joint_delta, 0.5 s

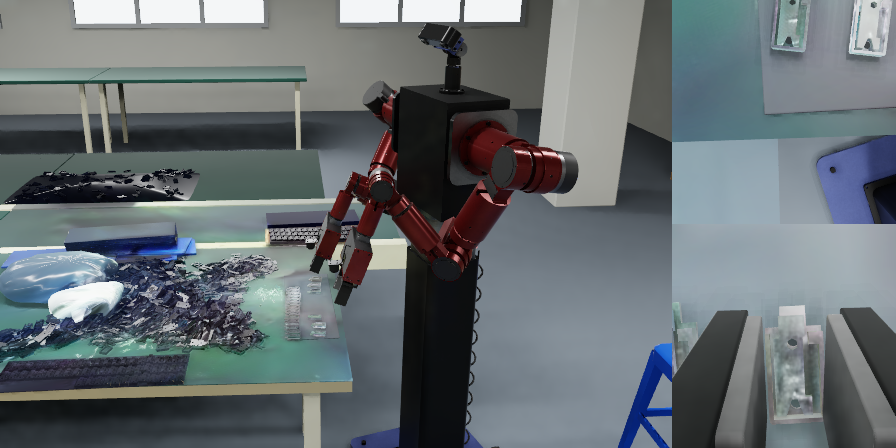R joints 131 -119 25 65 4 -107 -92, 364 -90 46, 35 -14 -93, -35 -94 0, 13. L joints -100 -119 128 -117 27 121 -5, 410 237 117, 32 -11 -94, -31 -95 0, 70. Camera 953 1674 855, -33 -88 -34, -94 35 0

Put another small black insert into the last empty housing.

R574632428540611669368499 L500500500500500500500501
